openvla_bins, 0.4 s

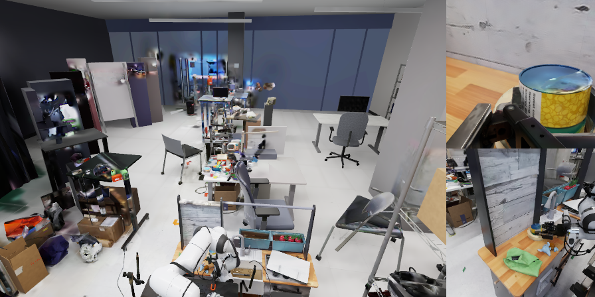R -80 848 1841, -35 -17 92, 93 -14 33, 64. Camera 1710, 0 -92 -40

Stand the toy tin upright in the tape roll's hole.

128 128 128 128 128 128 70
